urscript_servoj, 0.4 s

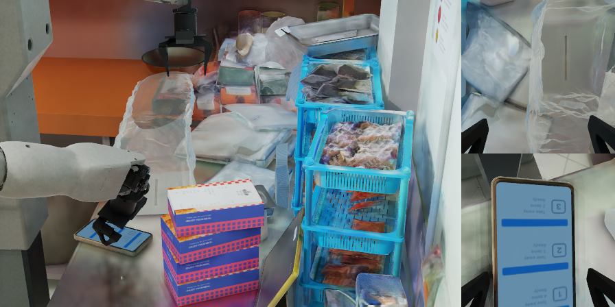R joints -9 -34 55 91 47 33 64, 287 -50 39, -32 35 -88, 34 91 24, 89. L joints 4 56 -22 -119 -20 42 81, 417 256 321, 4 -26 -96, -99 -14 0, 89. Camera 685 -1462 938, -8 89 -44, 100 9 0
servoj([-0.1505, -0.5971, 0.9655, 1.5809, 0.8130, 0.5730, 1.1204]) # right
rq_move(1) # right
servoj([0.0757, 0.9782, -0.3810, -2.0756, -0.3544, 0.7348, 1.4069]) # left
rq_move(3) # left

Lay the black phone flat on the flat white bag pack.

servoj([-0.1595, -0.5899, 0.9715, 1.5479, 0.8262, 0.6032, 1.1053]) # right
rq_move(4) # right
servoj([0.0630, 0.9630, -0.4035, -2.0446, -0.3613, 0.7116, 1.3642]) # left
rq_move(119) # left
